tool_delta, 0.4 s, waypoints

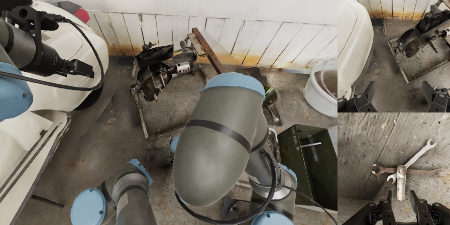R 10 912 165, 0 100 -6, 100 0 2, 37. L -305 323 335, 4 87 49, 99 2 -11, 88. Camera 939, -5 87 50, 100 5 0

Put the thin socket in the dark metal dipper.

R500501511500500500499
